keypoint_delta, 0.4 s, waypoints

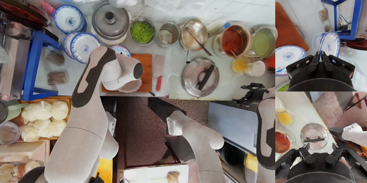R 692 619 -81, 0 100 -1, -59 -1 -80, 85. L -112 743 142, -57 75 32, -67 -66 34, 5. Camera 969, 14 99 -9, 99 -14 0

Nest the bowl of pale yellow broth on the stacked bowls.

R500500500500500500500500500 L458504526500503493493497496
